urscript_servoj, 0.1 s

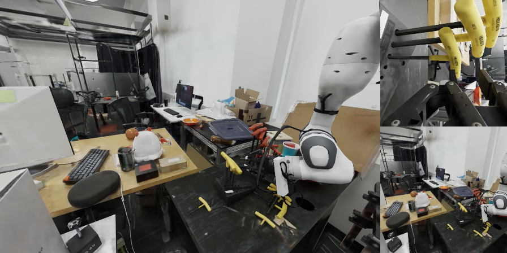R joints -15 48 1 -131 154 109 -83, 587 -30 168, 93 21 -31, 34 -11 93, 34. Camera 329 530 569, 71 -61 -36, -65 -76 1
servoj([-0.2574, 0.8386, 0.0193, -2.2917, 2.6793, 1.9025, -1.4402])
rq_move(156)

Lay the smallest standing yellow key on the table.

servoj([-0.3167, 0.9867, 0.0656, -2.2128, 2.6867, 1.7363, -1.4992])
rq_move(154)
